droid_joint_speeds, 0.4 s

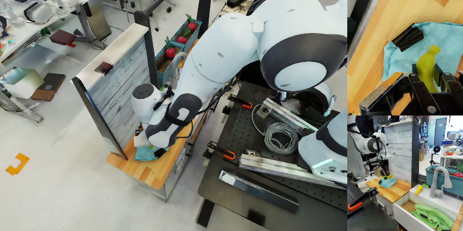R joints 23 57 -6 -100 10 156 66, 596 185 59, -1 -1 -100, 82 58 -1, 27. Camera 323 494 854, 27 -49 -83, -88 -48 0

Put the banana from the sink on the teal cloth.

[-0.01, 0.13, 0.01, 0.09, 0.01, 0.04, -0.01, 1.00]
